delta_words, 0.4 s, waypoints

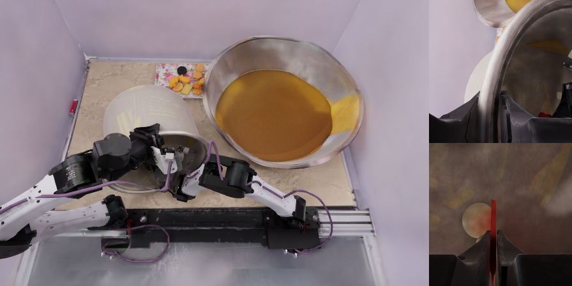R -238 880 422, -43 1 90, -4 100 -3, 6. L -130 642 356, 61 35 71, 12 84 -53, 19. Camera 965, 4 89 45, 100 -4 0

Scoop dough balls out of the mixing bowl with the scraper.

R left 17 up 45 near 6 tipaway 3 ccw 2 tipleft 5 close 6 L right 0 close 19
